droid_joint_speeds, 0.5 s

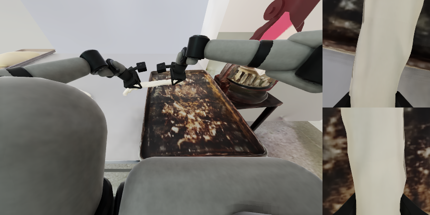R joints -79 33 -65 -104 10 53 -54, 555 -9 131, 33 18 -93, 94 5 34, 28. L joints -50 74 -41 -120 28 27 -46, 541 183 117, 39 -47 -79, -92 -24 -31, 30. Torso joints 577. Base. Camera 66 61 422, 70 0 -72, 0 -100 0

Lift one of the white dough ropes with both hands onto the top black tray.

[0.17, 0.11, 0.16, 0.56, -0.36, -0.71, 0.06, 0.70, 0.02, -1.05, 0.09, 0.59, -0.66, 0.14, 0.06, 0.68, 0.000, 0.000, 0.000, 0.000]
